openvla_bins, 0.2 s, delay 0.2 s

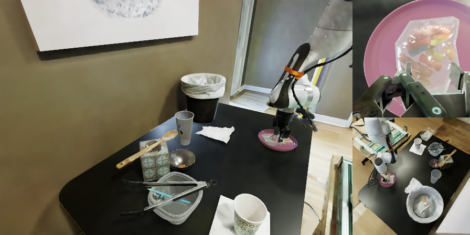R 547 110 916, 3 88 47, -10 47 -88, 56. Camera 567, -3 -88 -47

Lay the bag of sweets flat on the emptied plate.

127 114 120 128 128 128 172
